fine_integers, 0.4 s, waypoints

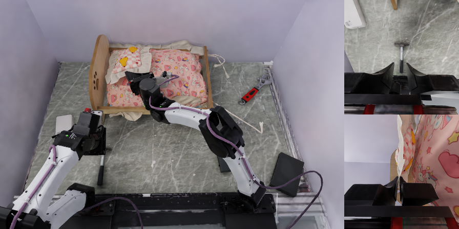R 474 161 220, 93 35 -9, -6 -11 -99, 5. L 190 277 110, 45 5 -89, 3 -100 -4, 38. Camera -173 19 969, 52 -3 -86, -2 -100 3
47395,16090,22030,-14871,9413,-9638,521,18958,27682,10997,-30132,-264,-7214,3803

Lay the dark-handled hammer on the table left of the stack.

44951,15719,20728,-14667,9542,-9480,0,18959,27716,10963,-30137,-245,-7186,3900
